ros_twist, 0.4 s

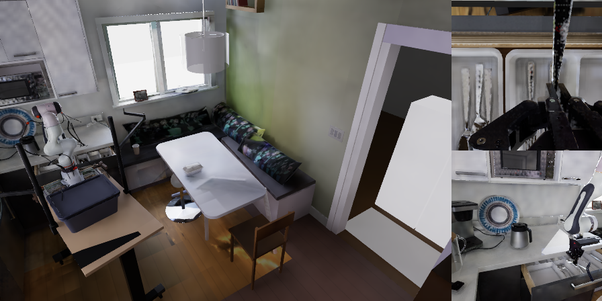R 349 -75 -10, -21 3 -98, 21 98 -1, 8. Camera -2509 386 1583, 63 -58 -52, -68 -73 0

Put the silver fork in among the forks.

twist: {linear: {x: 0.088, y: -0.017, z: -0.073}, angular: {x: -0.05, y: -0.24, z: 0.00}}
gripper: {position: 0.000}
